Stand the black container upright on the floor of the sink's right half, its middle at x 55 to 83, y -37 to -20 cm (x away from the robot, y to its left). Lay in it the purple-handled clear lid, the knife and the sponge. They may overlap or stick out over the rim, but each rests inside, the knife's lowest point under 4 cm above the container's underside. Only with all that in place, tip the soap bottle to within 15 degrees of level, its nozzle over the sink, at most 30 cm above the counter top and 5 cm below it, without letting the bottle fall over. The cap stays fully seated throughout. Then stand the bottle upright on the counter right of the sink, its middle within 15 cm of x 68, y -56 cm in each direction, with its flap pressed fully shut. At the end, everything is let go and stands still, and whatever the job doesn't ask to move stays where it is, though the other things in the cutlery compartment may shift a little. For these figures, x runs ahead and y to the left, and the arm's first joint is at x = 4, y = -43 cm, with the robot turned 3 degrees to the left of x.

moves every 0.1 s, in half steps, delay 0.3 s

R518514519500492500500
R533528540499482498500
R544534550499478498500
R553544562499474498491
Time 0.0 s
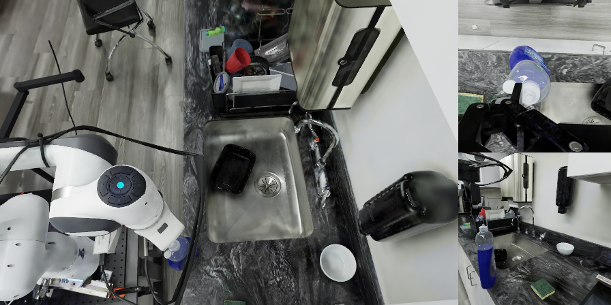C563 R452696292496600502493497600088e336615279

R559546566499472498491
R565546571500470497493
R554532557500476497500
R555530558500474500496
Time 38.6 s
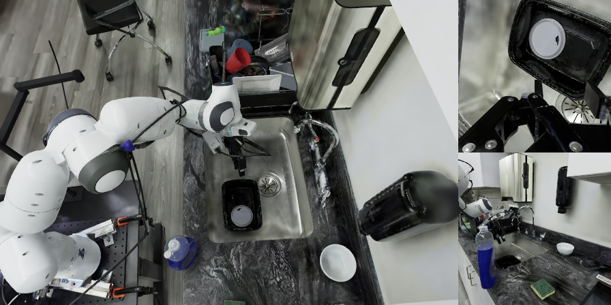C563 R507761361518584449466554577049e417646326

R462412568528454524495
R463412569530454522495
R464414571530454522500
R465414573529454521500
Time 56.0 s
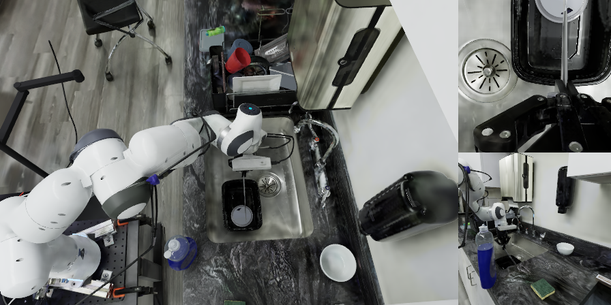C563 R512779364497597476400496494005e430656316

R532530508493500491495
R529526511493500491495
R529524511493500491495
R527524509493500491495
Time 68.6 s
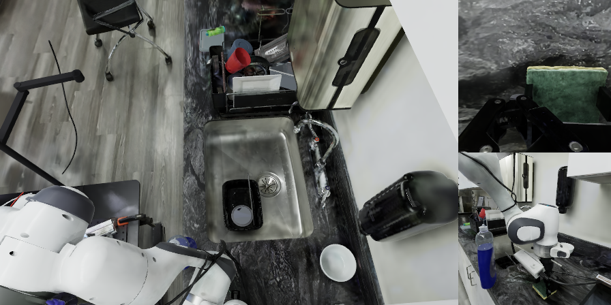C563 R501771239500600500505500600067e417630270

R496446508
R495426509
R490430510
R487440510
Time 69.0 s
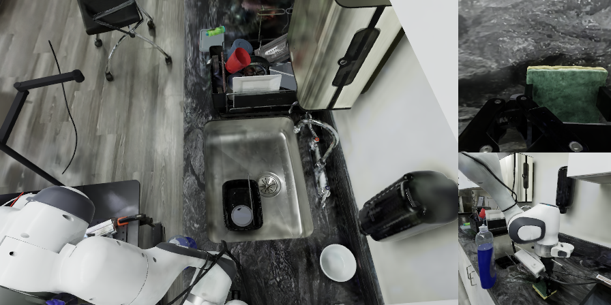C563 R502771239500600500505500600067e417629270

R482456509
R481470508
R481476508
R481478508
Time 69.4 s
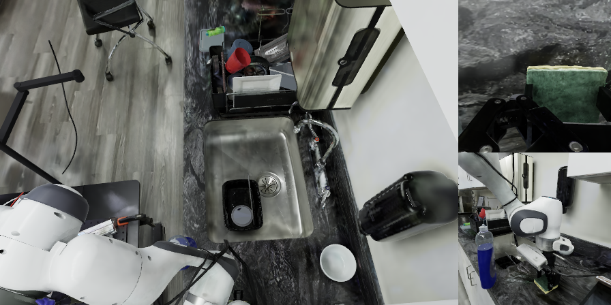C563 R503765239500600501505499600067e415628270

R481478508
R482482504
R486488501
R490494500
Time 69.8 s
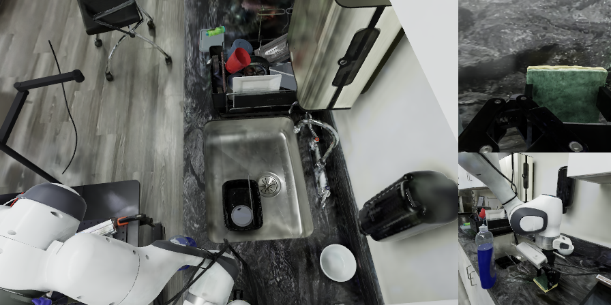C563 R503764240500600501505499600067e414627271

R496500498
R500504497
R503506498
R506504498
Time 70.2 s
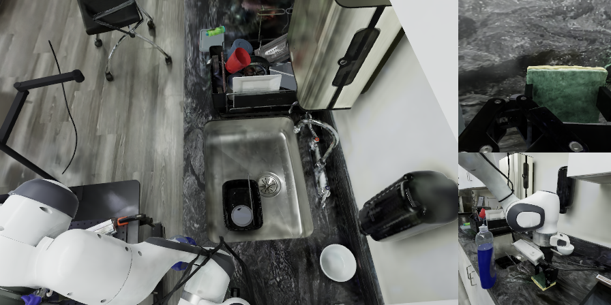C563 R500761240499600500505500600067e411625272

R506504498
R506504498
R506504498
R506504498
R506504498
R506504498
R512502529
R517500558
R518500559
R519498574499496498490
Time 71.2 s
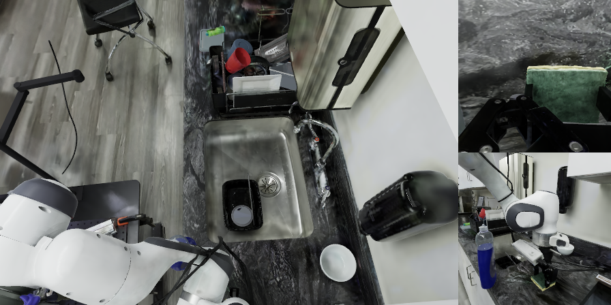C563 R500761241499600500505500600067e411625272

R519496579
R519494586
R514494567
R514492570502498499490
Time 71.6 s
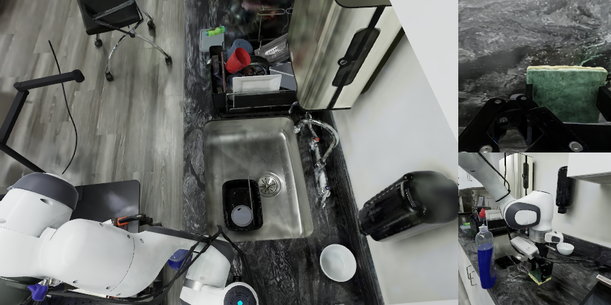C563 R502761250499600500504500600067e412625275

R514490573
R517488583502498499490
R514488567
R514488573502498499490
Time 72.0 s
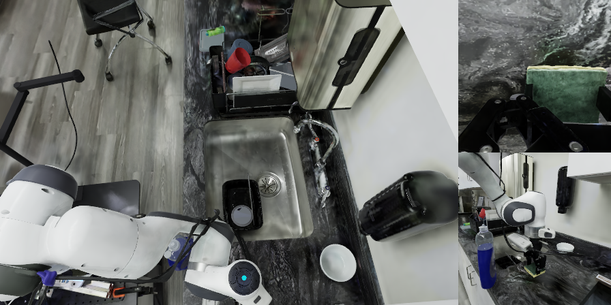C563 R505761261499600500503500600067e412625278

R511488575500498500490
R511488585500496500490
R508490569
R506492573
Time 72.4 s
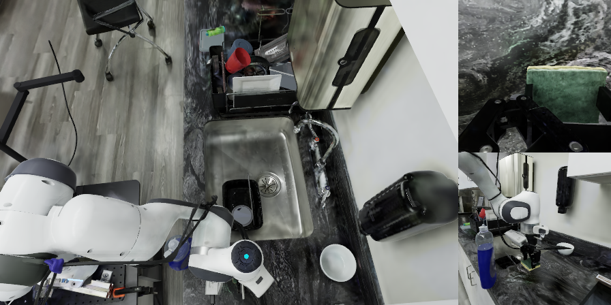C563 R507761273500600500502500600067e412625282

R506494576
R505494585501498502490
R504496570
R502498574
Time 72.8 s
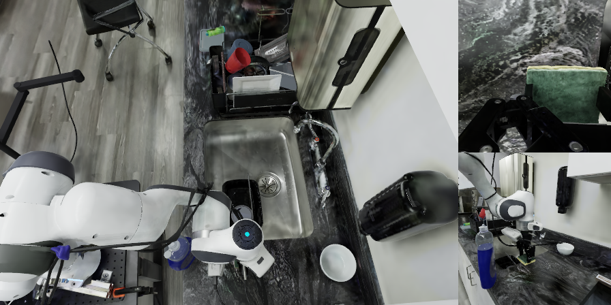C563 R508760284500600500500500600067e412625285

R501502576500498503490
R501504586
R501504570500498503490
R501506573500496503490
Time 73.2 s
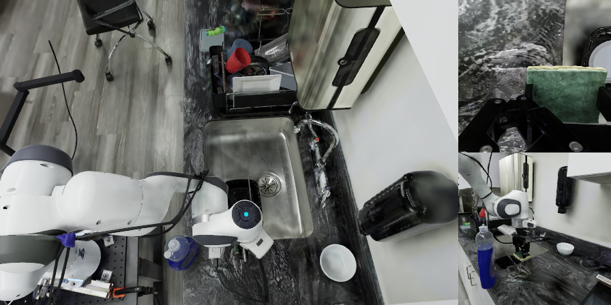C563 R508760296501600500499500600067e412625288

R501508576
R499508584
R500508568
R500520568501498504490
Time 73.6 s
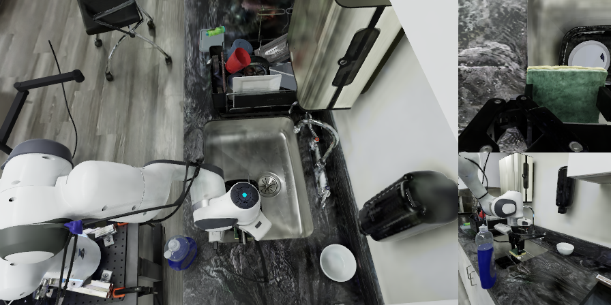C563 R508760308501600500497500600067e412625292

R500534568
R501546576500496503490
R503538559
R505554549
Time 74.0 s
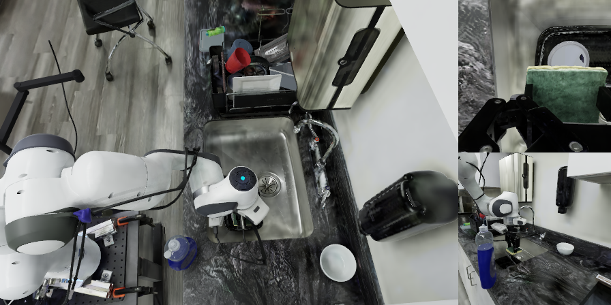C563 R507762319501600500496500600067e413627295

R508568537
R509586534
R510572525
R511578524
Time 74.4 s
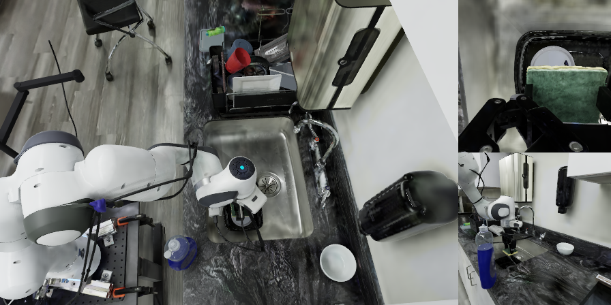C563 R505768328499600499494501600067e417630299

R512582521
R510586520
R509572518
R511566517
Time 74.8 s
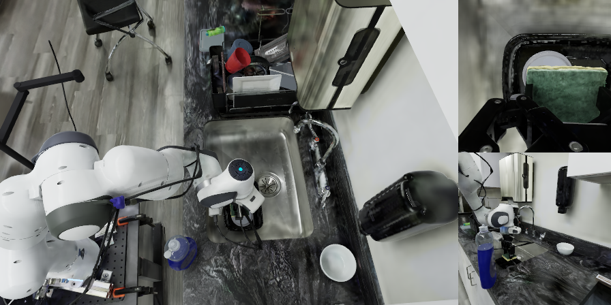C563 R505779331499600499494501600067e422636302

R512556516
R512550516
R511544514
R510538513
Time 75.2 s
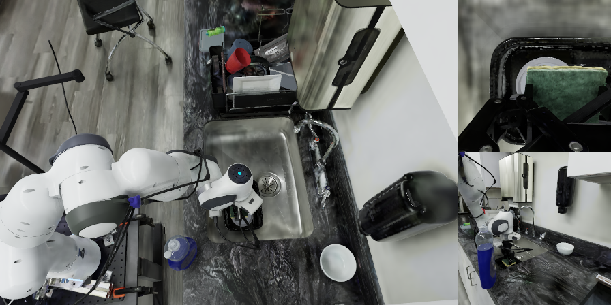C563 R504790332499600499494501600067e426642304

R509526511
R510522510
R509518508
R509520508
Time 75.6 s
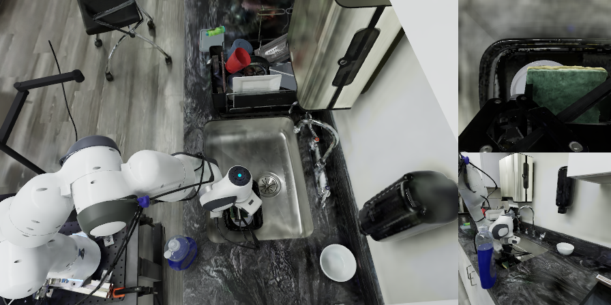C563 R505796333499600499494501600067e429647306

R508522507
R508524507
R508520507
R508514507
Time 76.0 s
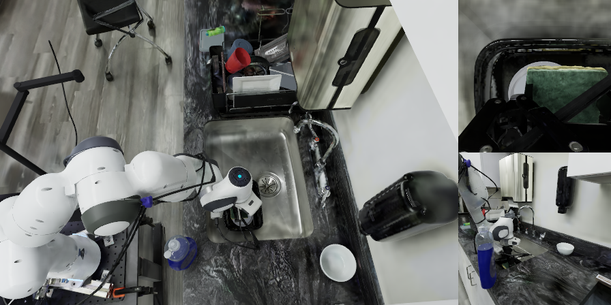C563 R505798333499600499494501600067e430648306

R508510507
R508506507
R506504505
R504502505
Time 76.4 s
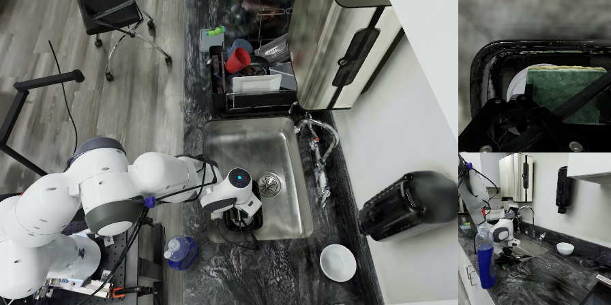C563 R505801333499600499494501600067e431650306

hold
hold
hold
hold
